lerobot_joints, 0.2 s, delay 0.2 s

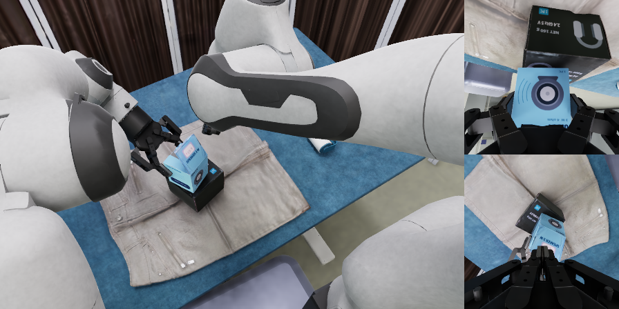R joints 2 -29 18 -150 23 134 80, 403 -77 295, 17 21 -96, -86 51 -4, 1. L joints -12 34 -1 -100 -36 90 -79, 455 -5 145, -68 -46 -58, 58 -82 -3, 66. Camera -53 94 903, 51 -25 -83, -44 -90 0
{"right_j1.pos": 2.0, "right_j2.pos": -28.6, "right_j3.pos": 17.8, "right_j4.pos": -150.4, "right_j5.pos": 23.4, "right_j6.pos": 134.2, "right_j7.pos": 79.5, "right_grip.pos": 2, "left_j1.pos": -12.1, "left_j2.pos": 34.0, "left_j3.pos": -0.7, "left_j4.pos": -100.0, "left_j5.pos": -36.1, "left_j6.pos": 89.9, "left_j7.pos": -78.6, "left_grip.pos": 78}

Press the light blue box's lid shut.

{"right_j1.pos": 0.8, "right_j2.pos": -32.0, "right_j3.pos": 20.2, "right_j4.pos": -151.6, "right_j5.pos": 21.2, "right_j6.pos": 133.8, "right_j7.pos": 84.7, "right_grip.pos": 0, "left_j1.pos": -12.4, "left_j2.pos": 34.2, "left_j3.pos": -1.4, "left_j4.pos": -99.1, "left_j5.pos": -39.0, "left_j6.pos": 91.4, "left_j7.pos": -80.1, "left_grip.pos": 77}
